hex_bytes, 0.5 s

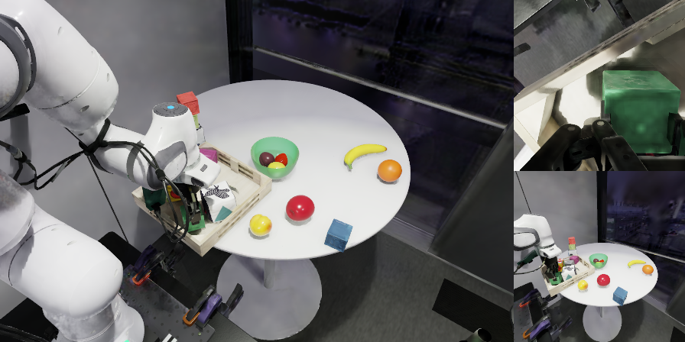R -171 727 566, 0 100 0, -35 0 94, 45. Camera 773, 0 70 71, 100 0 0

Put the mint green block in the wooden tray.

7FD7FF7FC800800800EEA
